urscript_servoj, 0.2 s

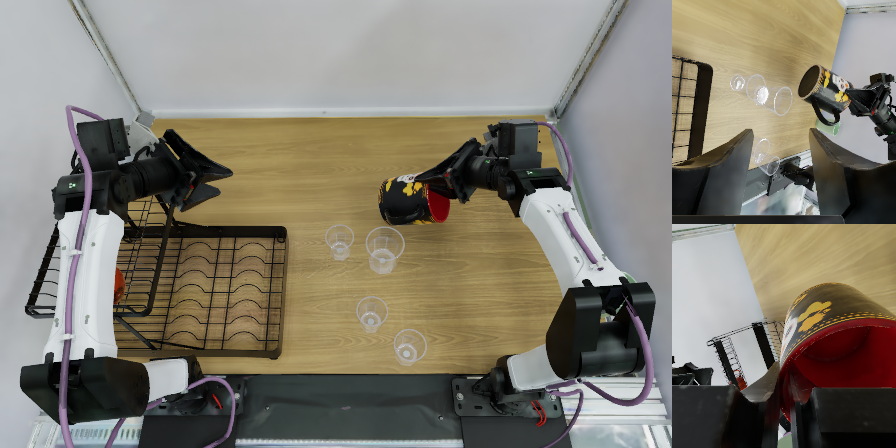R joints 4 84 69 -26 -38 58, 363 -148 239, 54 65 -53, -29 -44 -85, 6. L joints 7 73 82 -54 36 -41, 306 226 317, 65 -52 -56, 21 -58 79, 47. Camera -169 1 969, 51 2 -86, 1 -100 -2
servoj([0.0737, 1.4660, 1.1979, -0.4611, -0.6554, 1.0205]) # right
rq_move(238) # right
servoj([0.1141, 1.2742, 1.4258, -0.9358, 0.6285, -0.7111]) # left
rq_move(117) # left

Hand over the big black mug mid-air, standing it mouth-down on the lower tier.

servoj([0.1877, 1.3700, 1.0456, 0.0237, -0.7136, 1.3890]) # right
rq_move(255) # right
servoj([-0.0171, 1.3310, 1.2954, -0.5738, 0.8293, -1.1282]) # left
rq_move(115) # left
